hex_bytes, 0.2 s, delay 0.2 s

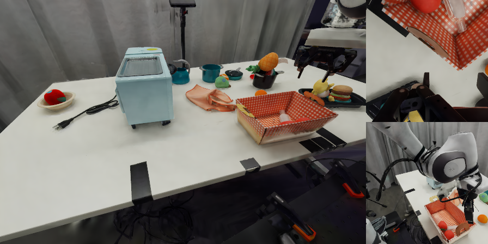R 446 209 507, 14 98 17, -81 1 59, 66. Camera 382, -1 61 79, 100 2 0

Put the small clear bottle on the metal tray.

8FA8727A47D17806E440F
